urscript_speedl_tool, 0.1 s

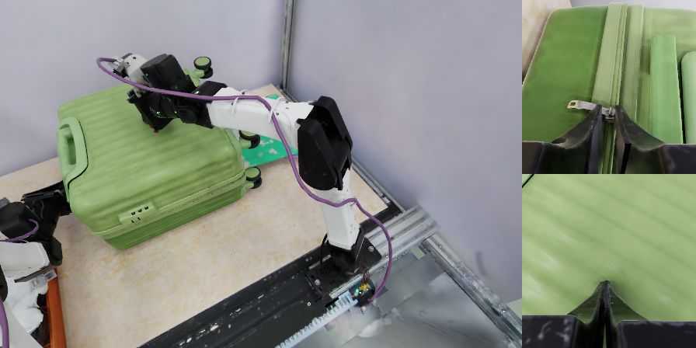R -290 483 537, -79 41 46, 50 -2 87, 0. L -519 631 450, -22 13 97, -2 -99 13, 12. Camera 753, 0 80 60, 100 0 0

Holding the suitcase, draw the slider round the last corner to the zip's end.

speedl(in_tool([0.000, 0.000, 0.000, 0.01, -0.02, 0.03]), a=5) # right
rq_move(255) # right
speedl(in_tool([-0.002, -0.005, 0.001, 0.00, 0.00, 0.00]), a=5) # left
rq_move(243) # left
